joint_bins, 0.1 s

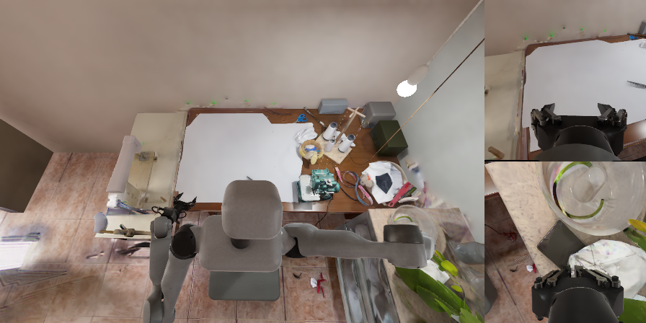R joints -48 -45 -63 92 103 -18 -21, -15 -796 224, -5 -29 -96, -37 -88 29, 10. L joints 116 -70 -72 -137 -25 34 33, 298 326 201, 79 -24 -57, -27 -96 2, 89. Camera -121 -28 1427, 47 3 -88, 2 -100 -2

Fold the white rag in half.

128 127 128 128 128 128 128 0 128 128 128 128 128 128 128 255
